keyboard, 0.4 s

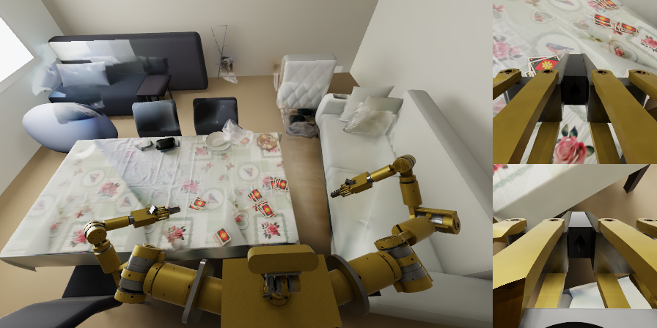R 496 1019 564, -47 87 10, 43 13 90, 0. L -402 1018 474, 69 54 48, 66 -21 -72, 0. Camera 1201, -1 79 62, 100 1 0

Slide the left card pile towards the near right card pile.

L> d49 r3 s5 i5 e12 l4
